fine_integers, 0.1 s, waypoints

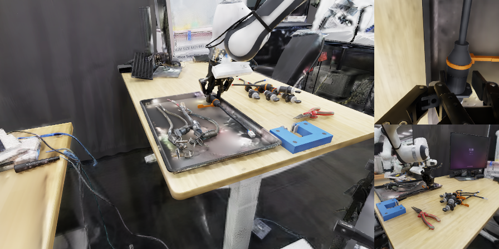R 728 -67 30, 21 -8 -97, 38 92 0, 40. Camera 206 534 346, 66 -58 -48, -67 -74 -3
72827,-6655,2993,5667,28625,-605,4007

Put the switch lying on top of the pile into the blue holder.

70752,-7499,10975,5474,28794,-560,3998
